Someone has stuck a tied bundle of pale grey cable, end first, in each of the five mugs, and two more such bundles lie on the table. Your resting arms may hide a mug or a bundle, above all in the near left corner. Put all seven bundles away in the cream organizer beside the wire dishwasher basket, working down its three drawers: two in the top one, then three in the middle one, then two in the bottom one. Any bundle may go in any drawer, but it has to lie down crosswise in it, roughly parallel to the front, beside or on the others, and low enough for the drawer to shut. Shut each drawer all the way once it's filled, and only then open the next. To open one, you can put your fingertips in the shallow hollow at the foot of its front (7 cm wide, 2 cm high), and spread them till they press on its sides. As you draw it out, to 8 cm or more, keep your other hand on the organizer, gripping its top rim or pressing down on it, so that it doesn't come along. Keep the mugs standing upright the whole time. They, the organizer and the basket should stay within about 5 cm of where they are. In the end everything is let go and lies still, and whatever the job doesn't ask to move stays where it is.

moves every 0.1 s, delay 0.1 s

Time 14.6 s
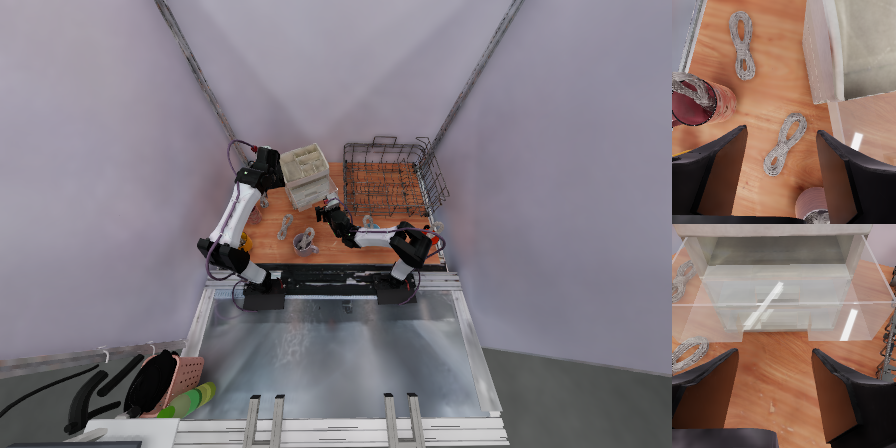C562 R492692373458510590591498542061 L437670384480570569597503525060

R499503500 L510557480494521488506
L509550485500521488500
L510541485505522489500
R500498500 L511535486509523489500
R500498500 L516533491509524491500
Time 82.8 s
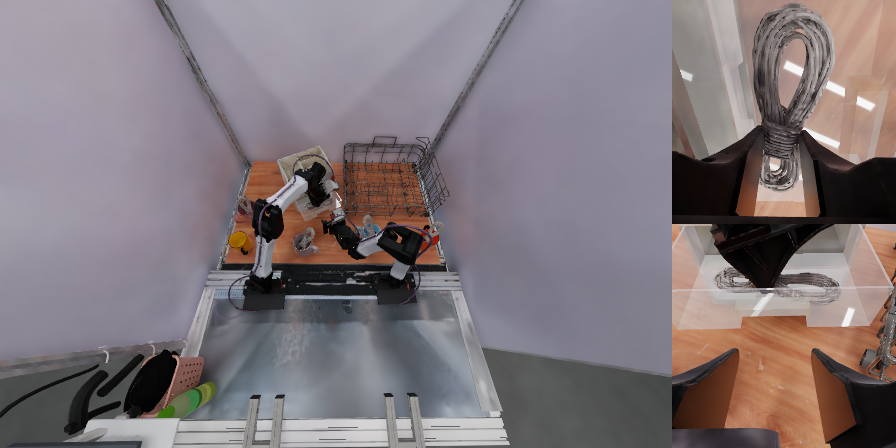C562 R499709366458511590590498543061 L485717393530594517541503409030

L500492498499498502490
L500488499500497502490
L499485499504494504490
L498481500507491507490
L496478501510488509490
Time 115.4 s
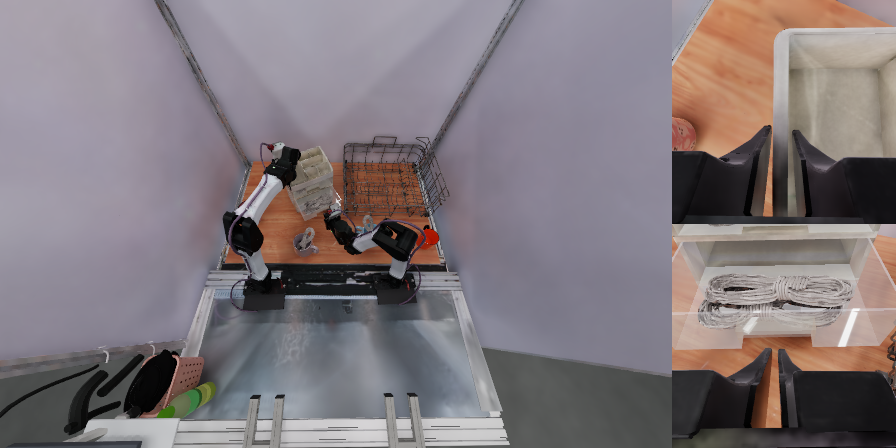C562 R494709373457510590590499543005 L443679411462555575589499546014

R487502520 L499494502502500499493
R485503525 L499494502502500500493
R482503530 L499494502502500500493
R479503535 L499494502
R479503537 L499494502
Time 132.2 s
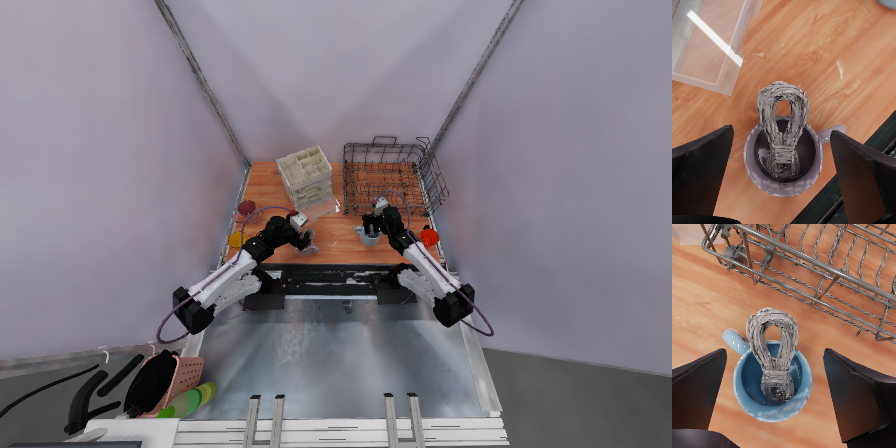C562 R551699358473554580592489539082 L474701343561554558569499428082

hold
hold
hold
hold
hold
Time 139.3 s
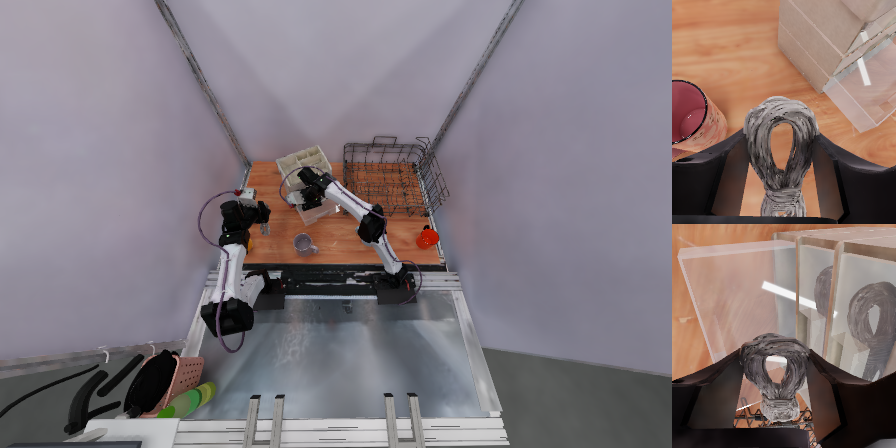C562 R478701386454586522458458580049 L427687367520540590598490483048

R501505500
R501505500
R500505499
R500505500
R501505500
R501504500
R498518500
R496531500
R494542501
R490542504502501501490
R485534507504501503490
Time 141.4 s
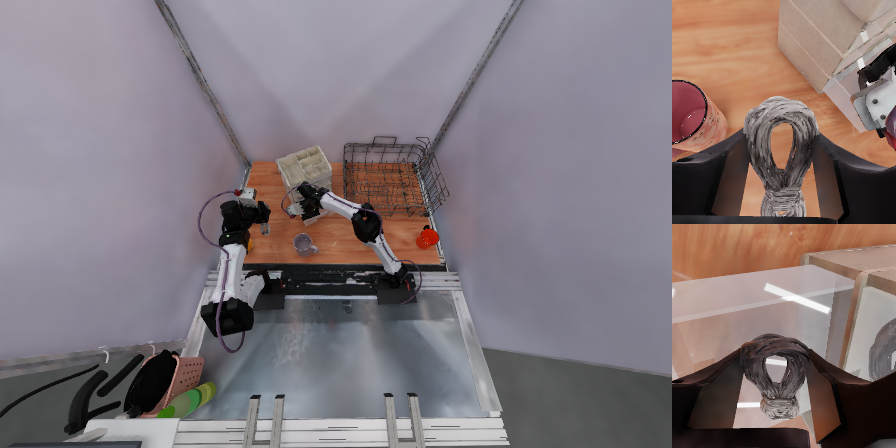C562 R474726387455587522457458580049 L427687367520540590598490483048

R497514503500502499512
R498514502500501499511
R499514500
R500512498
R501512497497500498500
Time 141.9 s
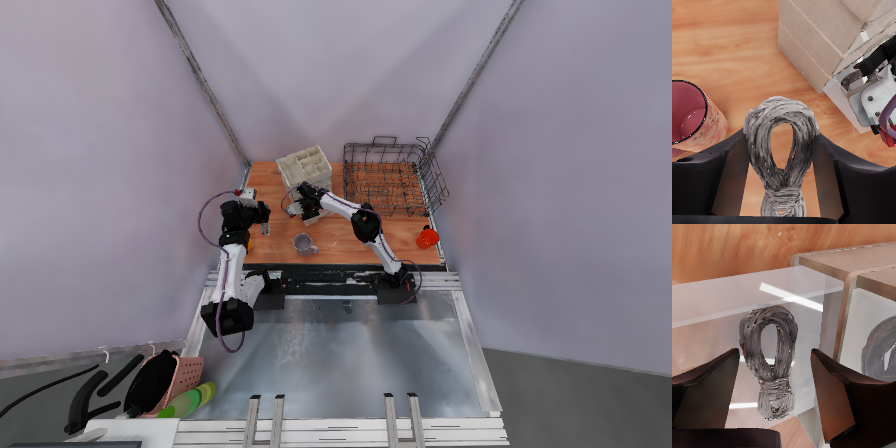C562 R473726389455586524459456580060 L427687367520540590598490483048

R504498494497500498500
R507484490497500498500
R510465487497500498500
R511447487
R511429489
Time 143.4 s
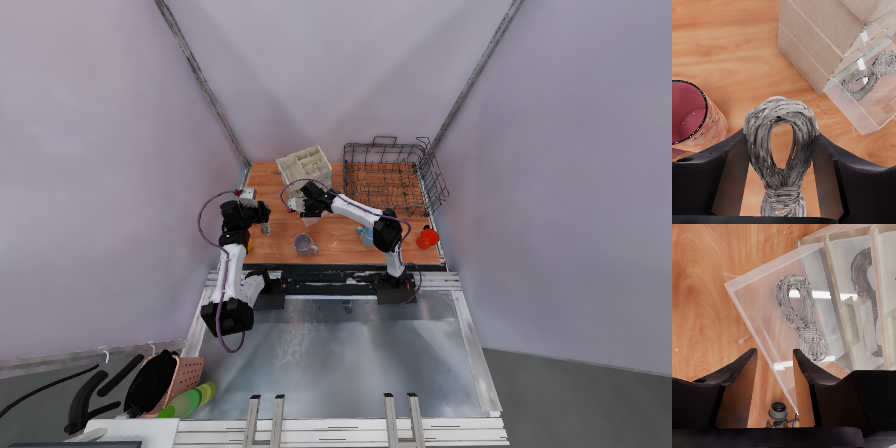C562 R481703370449579533493458591027 L427687368520540590598490483048

R516464494513529541491
R518467498514529543486 L516502504498506505490
R519467502514530545492 L531504507496513510490
R518470508513531547494 L552507512493520517490
R517473511511531547500 L561512512490523522490
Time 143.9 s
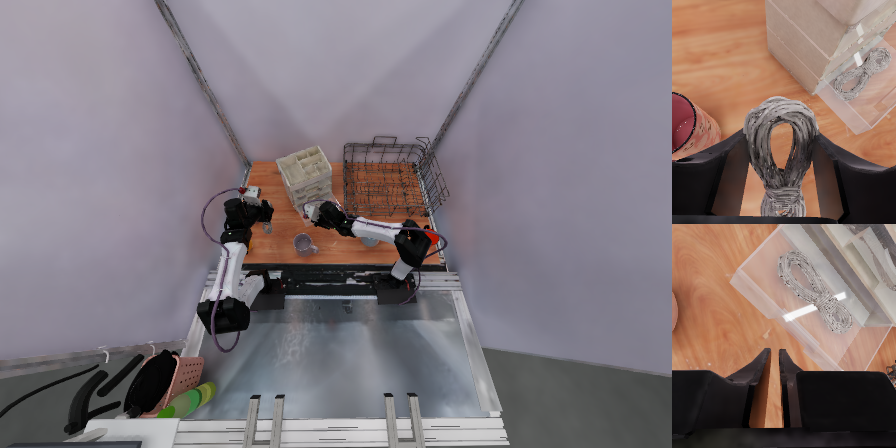C562 R491708362440557556536457583006 L434686370526541588596494474048

R514479514509531547500 L563517513489523527490
R513484514508530547500 L559521513489523529490
R511487515507529545500 L553523516490523531490
R512495514506527542500 L548523519490523532490
R512492512506523535500 L547522522491524533490
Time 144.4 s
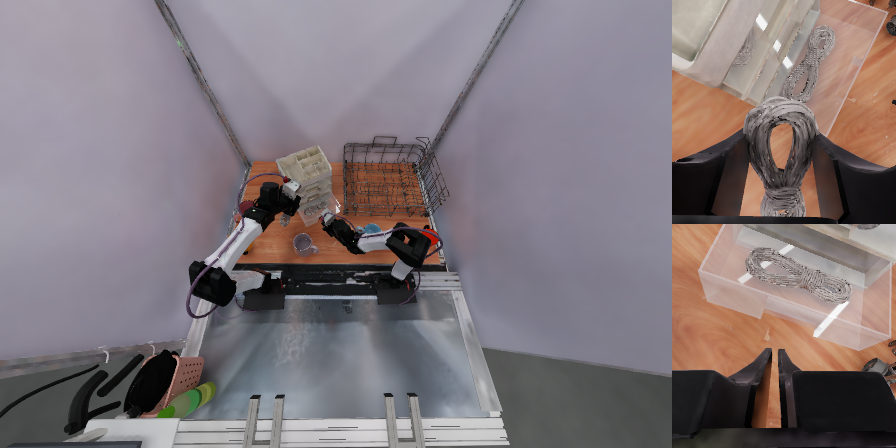C562 R496717362445532577574476562005 L464688378543557570579514441048

R511484511507519532500 L547522522491526533490
R508473510508514525500 L543527520492524530490
R505468509507510519500 L538531517492521528490
R505471507506506513500 L524535511493514522490
R505476505505504509500 L513534508494509517490
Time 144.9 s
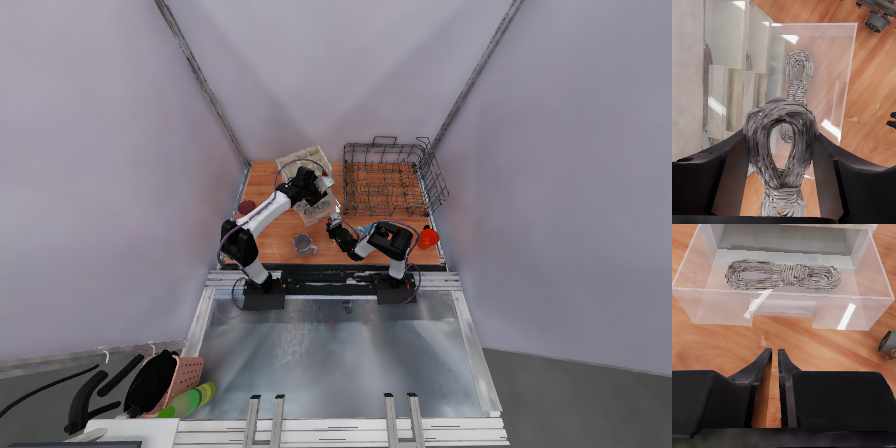C562 R498720364453517587587494548005 L487694391543572554552530420048

R505480504504503506500 L504532506495504512490
R506483503504503505500 L502527508497502509490
R505486502503503503500 L505525510498501507490
R504487502503502503500 L507524512498501506490
R502489502502501502500 L506517508499501505490
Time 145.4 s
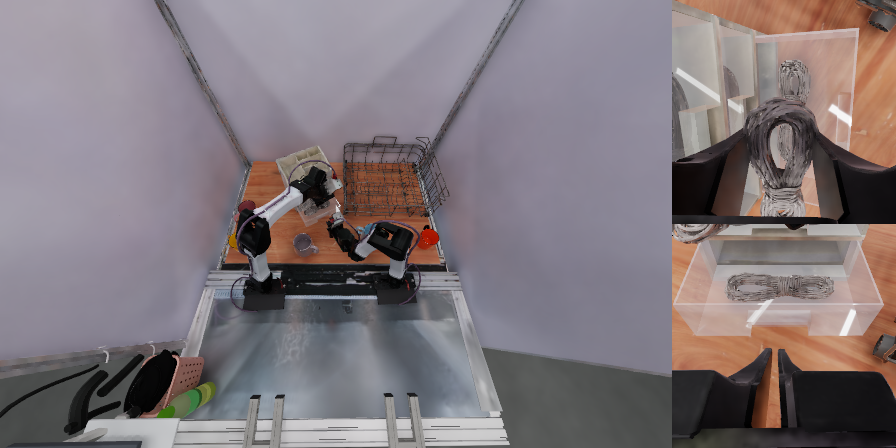C562 R499717365455513588589497546005 L492704396538578549545531416048

R501493501 L502510504500501504490
L498505499500501504490
R500503499 L497502497500501503490
R500504499 L497503497500500504490
R500504500 L497503497500500504490
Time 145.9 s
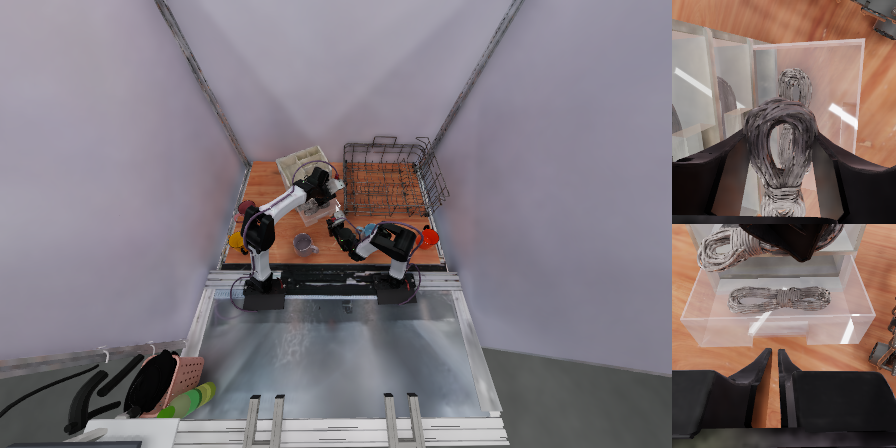C562 R499713365455510589589499545005 L493706398538579549544531416048

R500504499 L497503497500500503490
R500504500 L497503497
R500504499 L497503497
R500504500 L497503497
R500504499 L498503497
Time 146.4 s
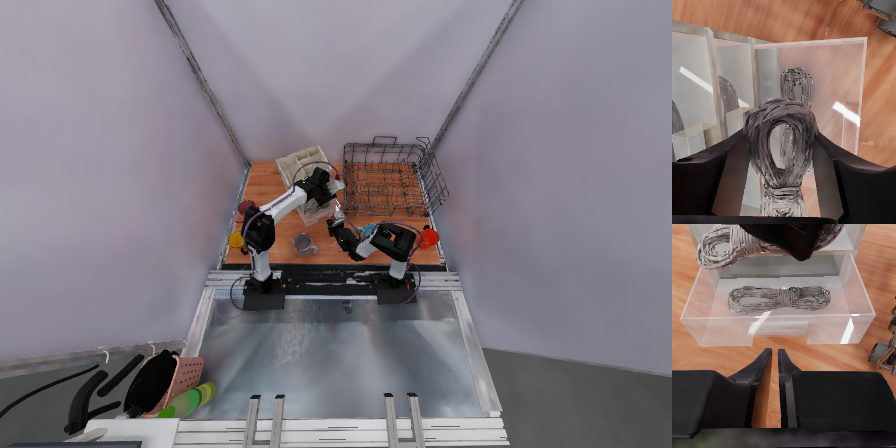C562 R499714365455510589589499545005 L493706398537579550543533416048

R500503500 L498503496
R500502500 L498503496
L498503496
L498503496
L498503497
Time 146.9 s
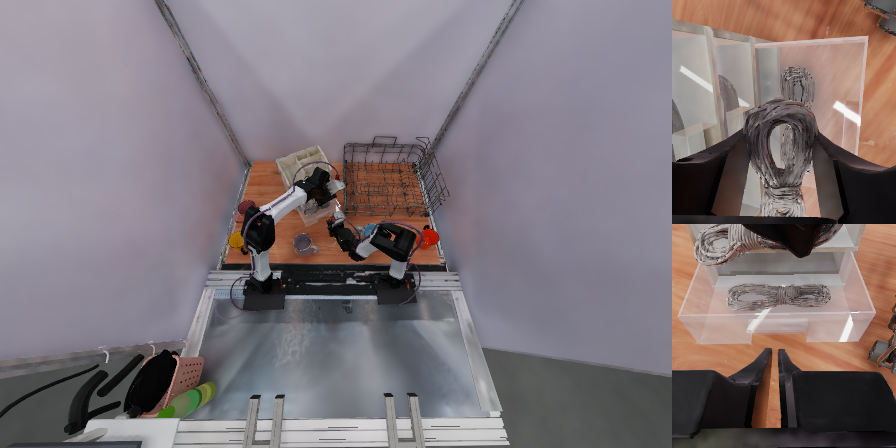C562 R499714365455511589589498545005 L493707398536579549543533416048

L499501498
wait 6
L500498500
hold
L500498500
L499511499501504500490
L499524497501508501490
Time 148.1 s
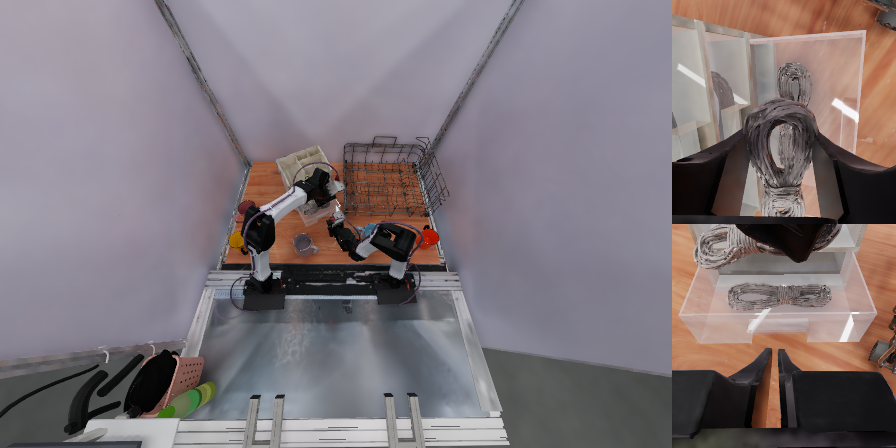C562 R499714365455511589589498546005 L493708397536580548543532416048

L499534497502511501490
L501532500503513499490
L506523506505511497490
L503522506504507497490
L500519512503503498490
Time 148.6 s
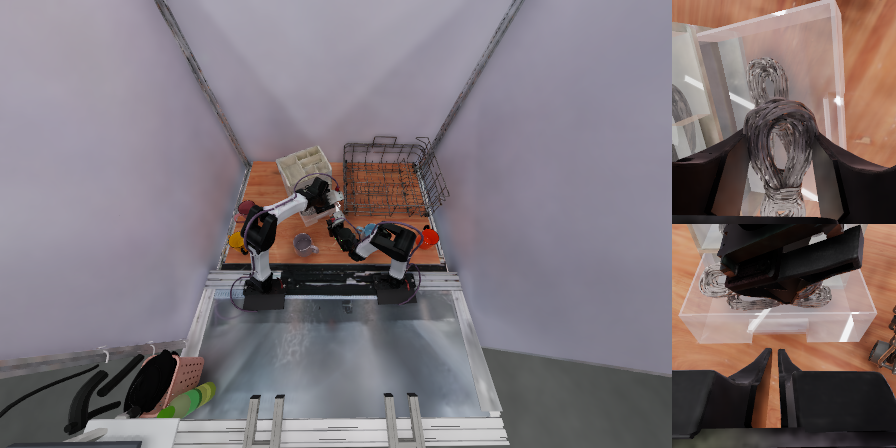C562 R499714365455511589589498546005 L492720393538582543532532411048

L500520518503501498490
L500522521502501498490
L501528522
L501524517
L502515513
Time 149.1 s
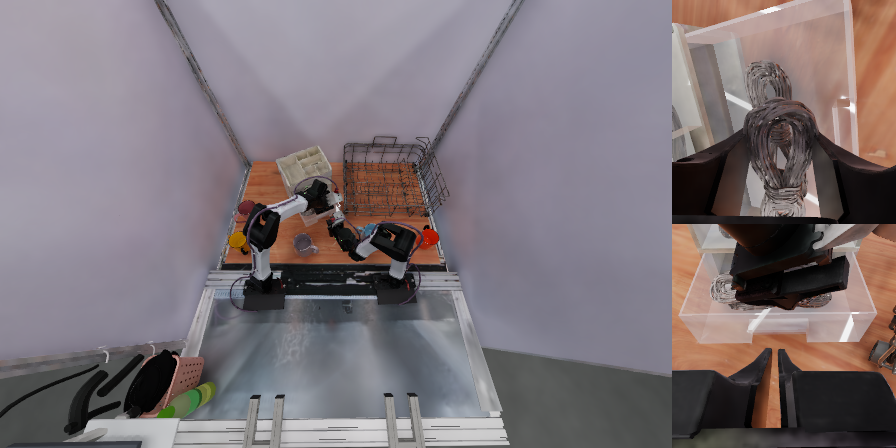C562 R499714365455511589589498546005 L491726396539581544531533411048

L504506511502501497490
L504504511502501497490
L504505510502501497514
L504505510502501497513
L503505509502501498512
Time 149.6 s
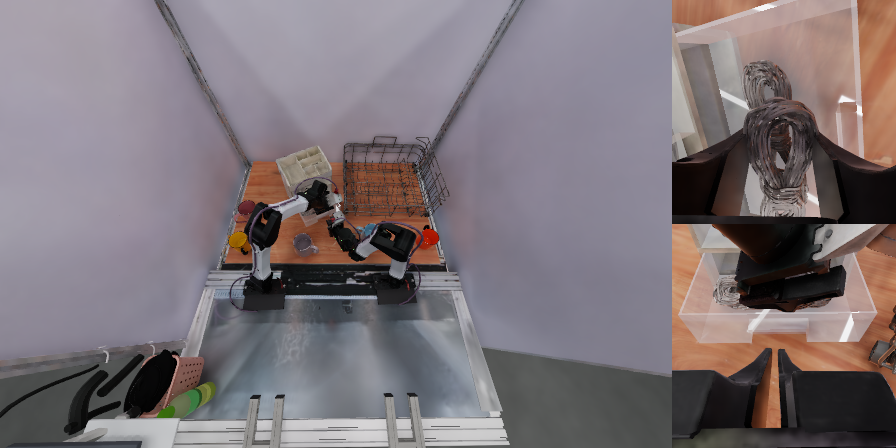C562 R499714365455511589589498546005 L492728398539581544531533411054

L502506506
L501505501
L500502499
L499501498
L499487493
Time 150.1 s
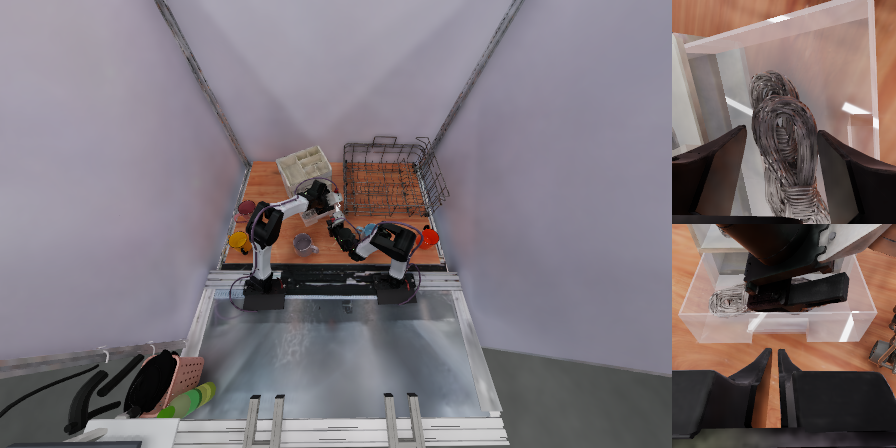C562 R499714365455511589589498546005 L492729400541579545531535412060

L499473487
L498459483
L498446480
L498430480500497499500
L499422480501495498500
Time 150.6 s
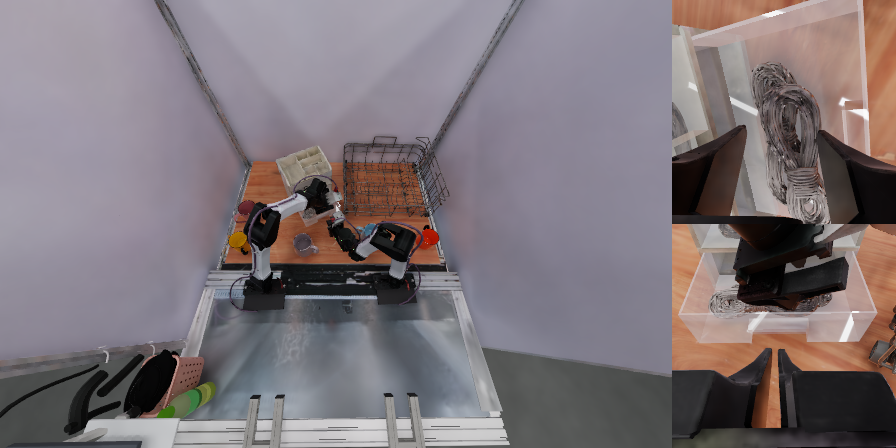C562 R499714365455511589589498546005 L491723398540580544531533411060

L496424471500484495500
L491432461498472493500
R498506502 L480436456498463489500
R497511504 L473434459500458487500
R496515506 L459430466502455484500
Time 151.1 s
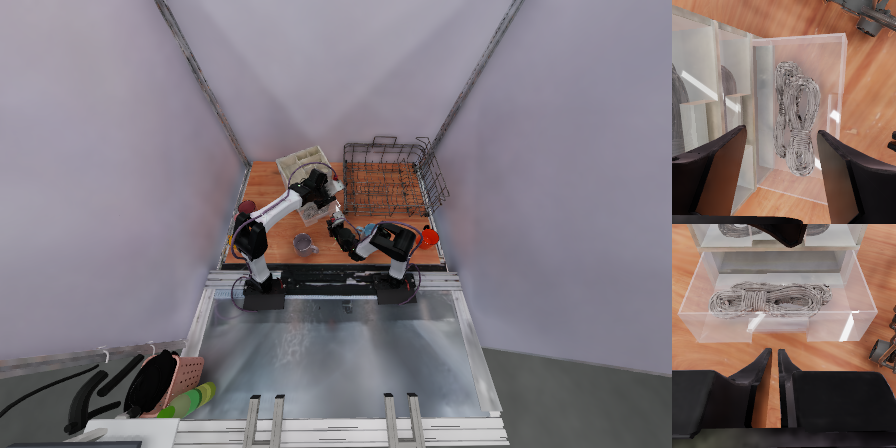C562 R499716365455512588589498546005 L492697391539575554550532419060

R494512508 L448429472504453484500
R493506510502500504500 L437429480505453484500
R492503513503500506500 L430428487506453485500
R491502513503500506500 L424435497506453486500
R491503513503500506500 L418443505505452488500
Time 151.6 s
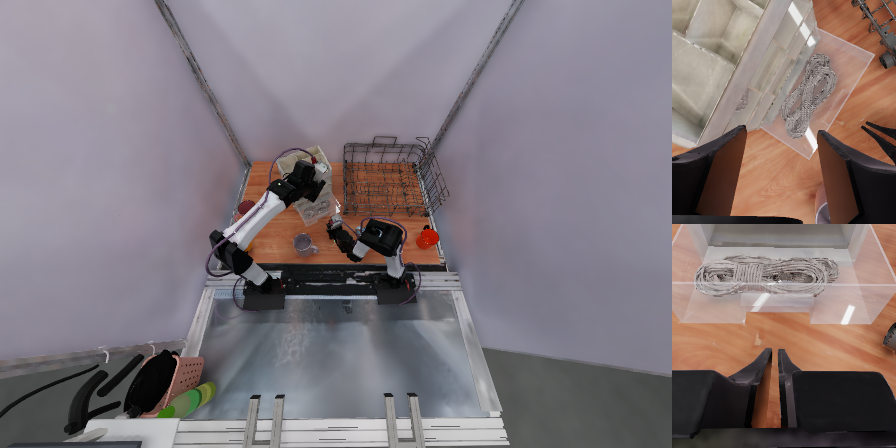C562 R498726366455515588589495546005 L477670385522564574586523455060

R492497510503500505500 L423459513503452489500
R494491508503500505500 L430472519502452490500
R495487506503500505500 L444493530501453491500
R496486506503501505500 L453511536500454491500
R496488506503501504500 L463525538502456491500
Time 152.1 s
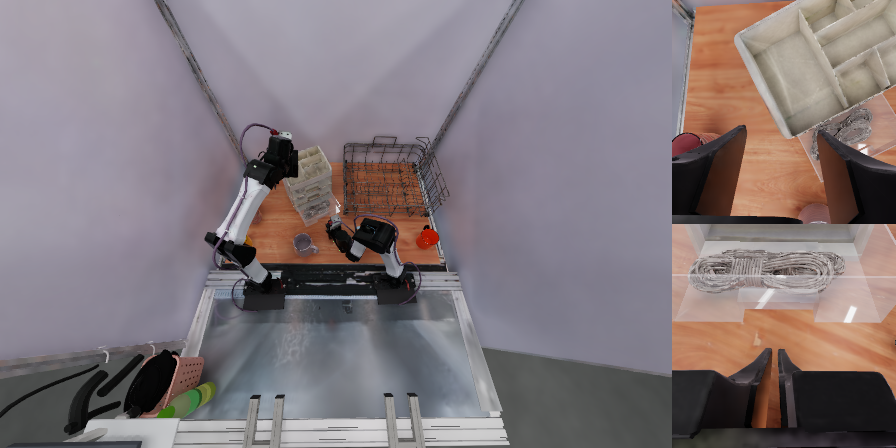C562 R497728367455515588589496546005 L454652396490555583599508507060

R497488506503501504500 L469528538506457490500
R497490506502501503500 L475531526506468493500
R499494504 L479531516506478496500
R500497502 L481530508506486499500
L483529507506490500500
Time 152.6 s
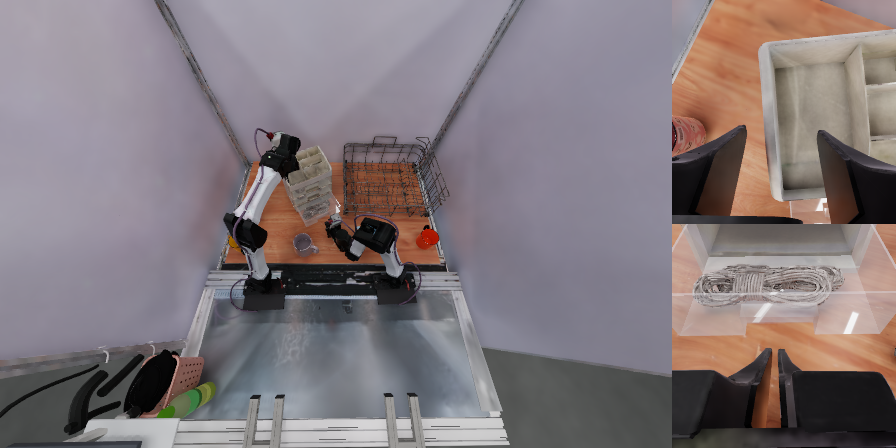C562 R496726369455511588589498546005 L447669409467558574592501540060

L485515505508492499500
L487502505511493499500
L489488502511494499500
L491482499510495499500
L491479497509495500500
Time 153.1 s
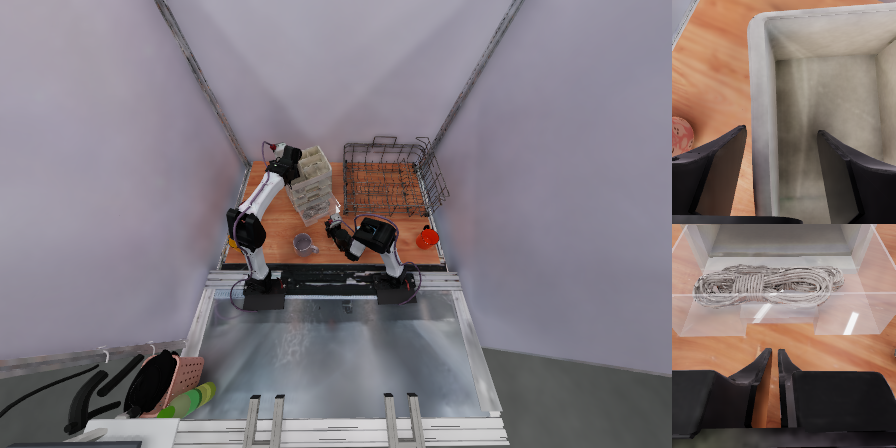C562 R496726369455511589589498546005 L444682413464559573590501543060

L491480494507495500500
L490483492505495501500
L490485491504495501500
L490486492504495501500
L492490494503496501500
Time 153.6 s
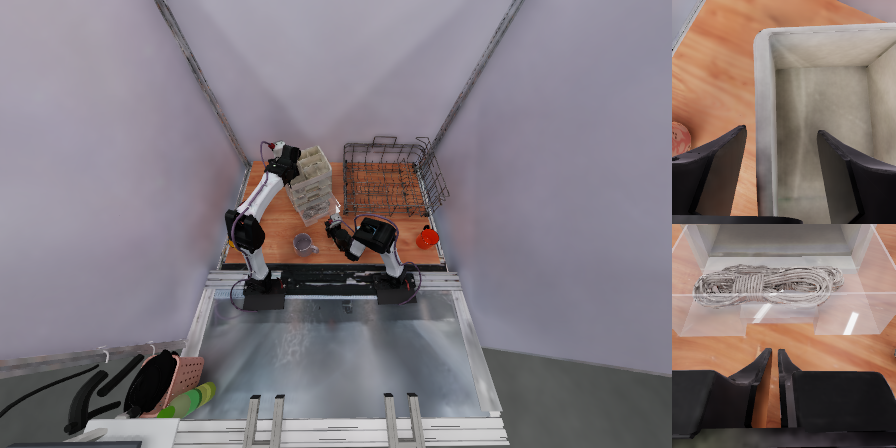C562 R496726369455511589589498546005 L444679413464555575590498544060

L495497497501497500500
L498503500
L500506501
L501506501
R501502500 L501506501
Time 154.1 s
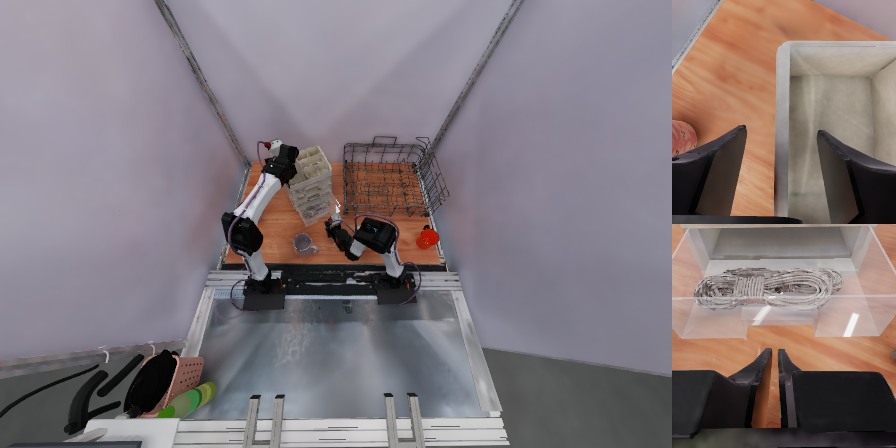C562 R496725369455511589589498546005 L442675412461553576588496548060

R501502500 L501506501
L502506501
L501506501
L501506501
L501506501
L501505500
L501503500
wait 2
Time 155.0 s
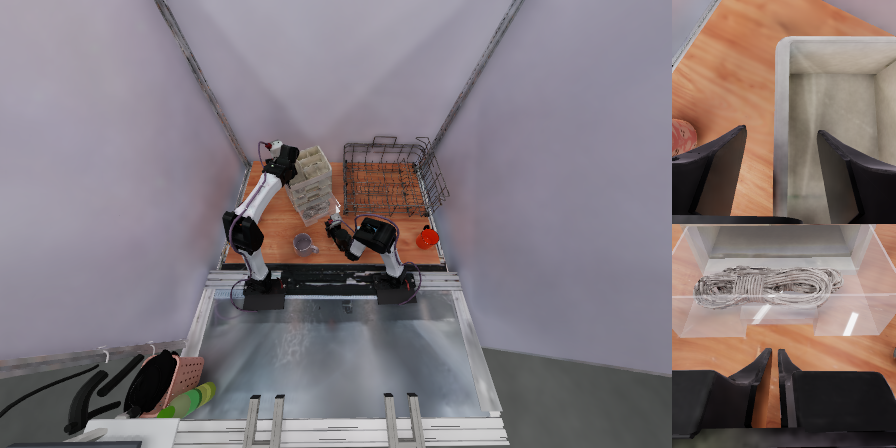C562 R496725369455511589589498546005 L442677412461554575588498548060

hold
hold
R496500508 L501498500501501500462
R492501517 L500497500501500500462
R488500522 L500497501501500500460
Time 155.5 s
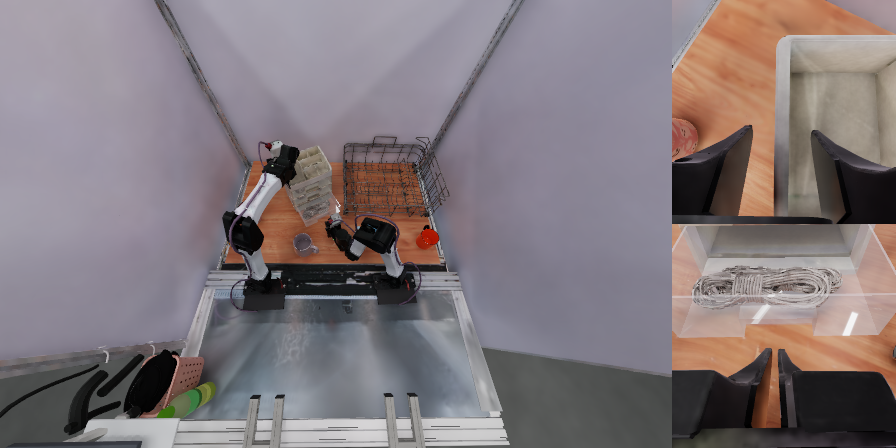C562 R496725370456511589589498545005 L442677411461554575588498548037

R485501523 L500497500501500500476
R484509520499496499500 L500497500501500500481
R483515519498496497500 L499497500501500500493
R480516524498496497500 L499497500500501500493
R476514529498496497500 L500497500500501501493
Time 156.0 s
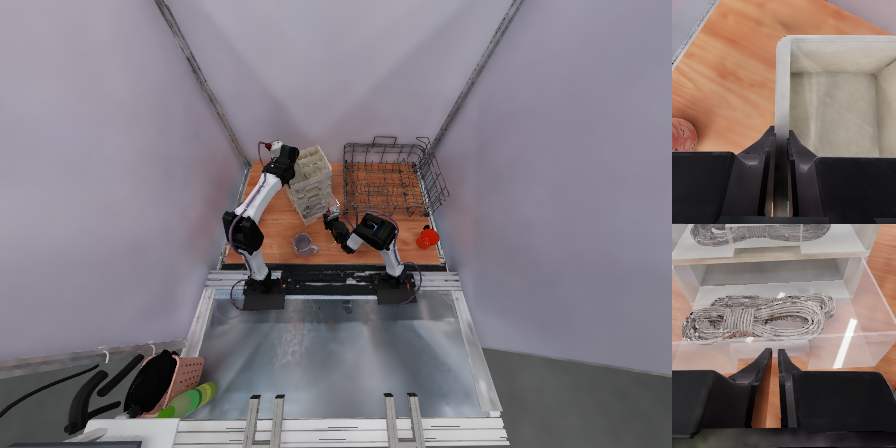C562 R492722380457508590590500543005 L442677412461554575588497548008

R474513533498496497500 L500497500
R473513534498496497500 L500497500
R474514533498496497500 L500497500
R474514532498496497500 L500497500
R477514526497496497500 L500497500
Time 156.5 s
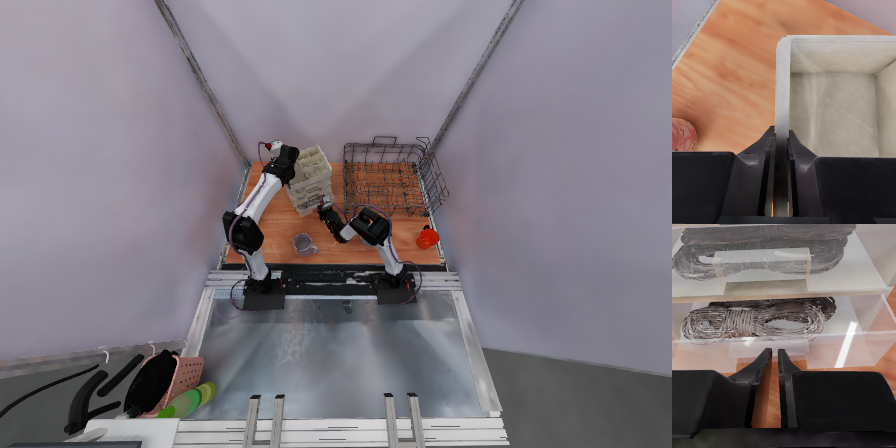C562 R485722394457508590590499543005 L442677412461554575588497548008

R481514520497496497500 L500497500
R484514514497496497500 L500497500
R486514511498496498500 L500497500
R488514507498497498500 L500497500
R491515502498497498500 L500497500
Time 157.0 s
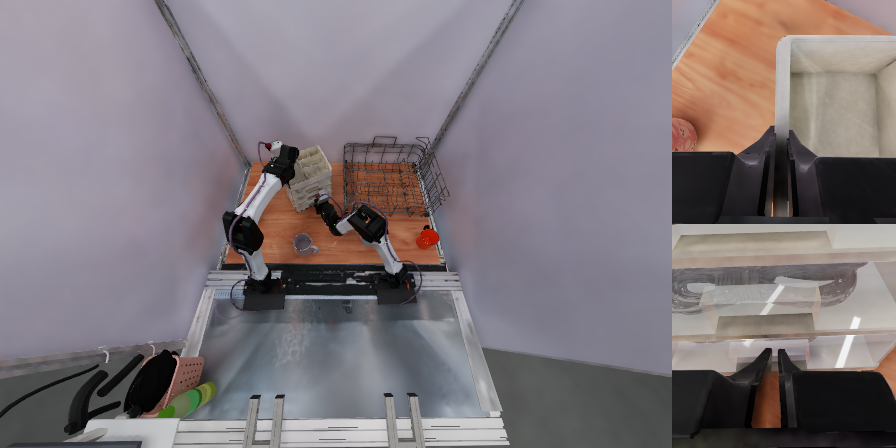C562 R480722402457509590590499543005 L442677412461554575588497548008

R492514500498497498500 L500497500
R493514500498497499500 L500497499
R495506497498497499500 L500497499
R497498493498497499500 L500498499
R501491486498497499500 L499498499
R505482481 L499498499
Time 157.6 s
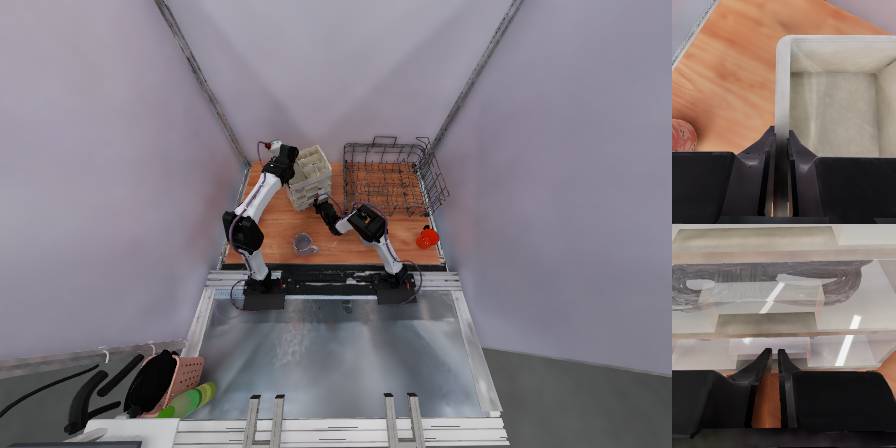C562 R480724402457511589590498544005 L441677412461554575588497548008

R510475472500498501519 L499498499
R512470467502498502519 L498498499
R515475460502498503540 L499498499
R517483454502499503540 L499498499
R519486455502500503540 L499498499
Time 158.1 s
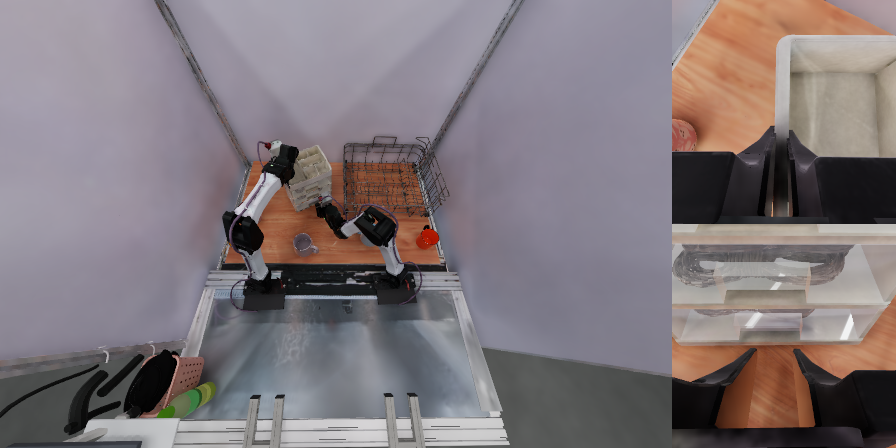C562 R486720392455515588589497546041 L441677412461554575588497548008

R519484458503500504535 L499498499
R512481473504501506523 L499498499
R505480486504501507512 L499498499
R500482496504501507500 L499498499
R499487497503501505500 L499498499
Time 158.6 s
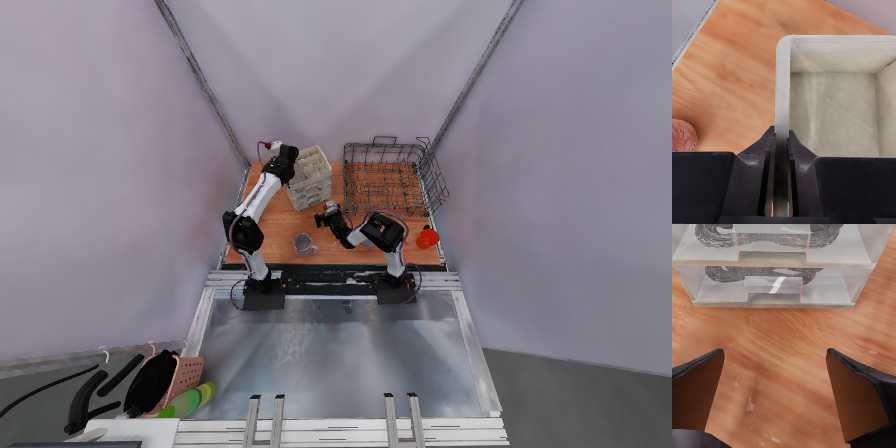C562 R492719381455515588589496546086 L441677412461554575588497548008

R499488497503501505500 L499498499
R499489496502501505500 L499498499
R499490496502500504500 L499498499
R499492497501500503500 L499498499
R499494499 L499498499
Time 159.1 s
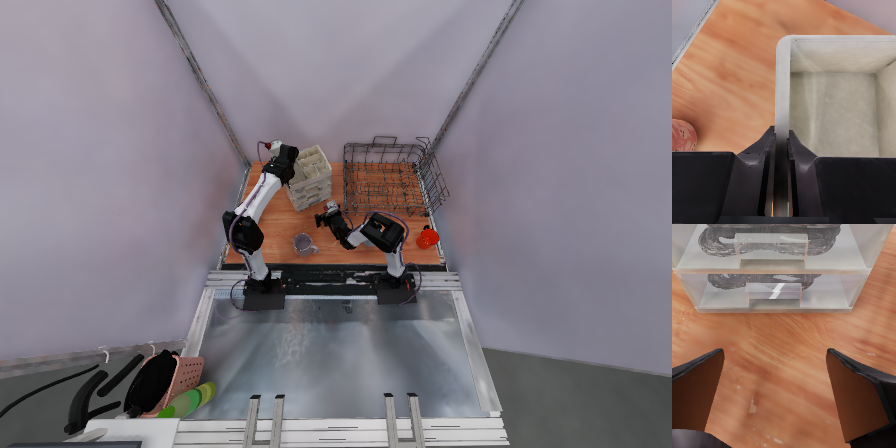C562 R492717380455512589589497545086 L441677412461554575588497548008

R499498500 L499498499
R500501499
R500503499 L499498500
R500503499 L499498500
R500503500 L499498499
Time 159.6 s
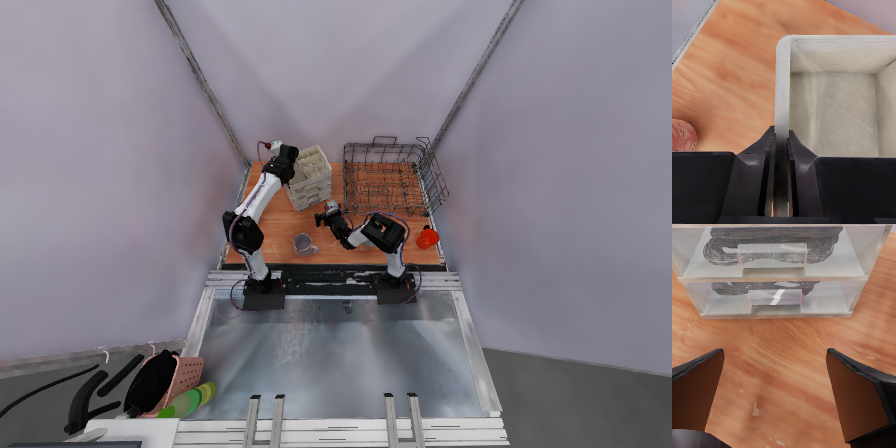C562 R491715380455510589589498545086 L441677412461554575588497548008

R500503500
R500502500
R500503500
R500502500
R500502500
R500502500 L499492499501499500525
R500502500 L499485498501499500525
R500502500 L502472496503499499530
R500502500 L508470494504498495511
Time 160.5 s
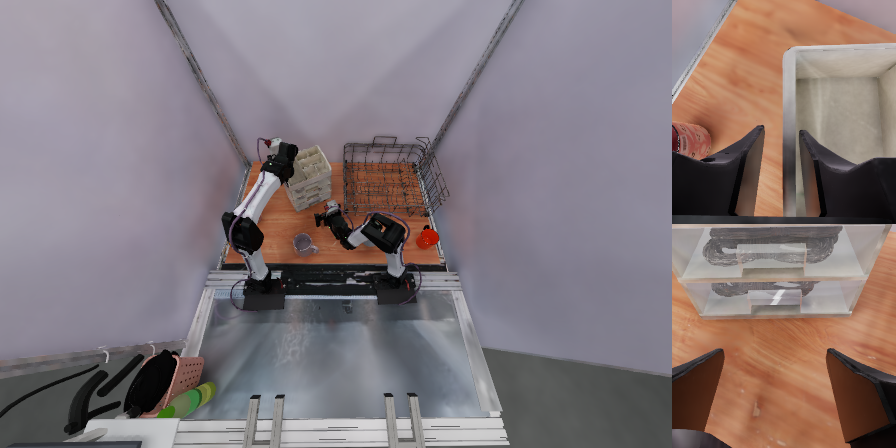C562 R491715380455510589589499545086 L439671411459551575588503547032

R500502500 L514471491502499493511
R500502500 L517471490501499493505
L514479479499499492540
L510493470497499493537
L508513467492499493531
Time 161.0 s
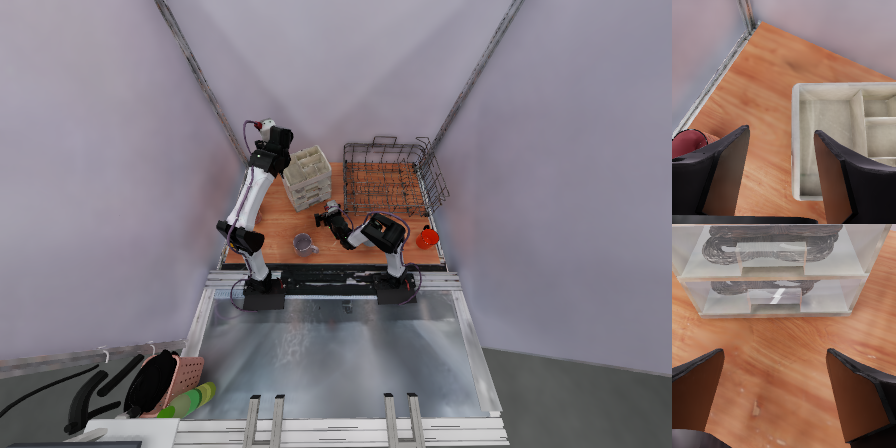C562 R491716380455511589589498545086 L440647405458542580589500546067

L507514466493498492507
L508515479496498491500
L510520492497497490500
L513526504498497489500
L515531510497497489500
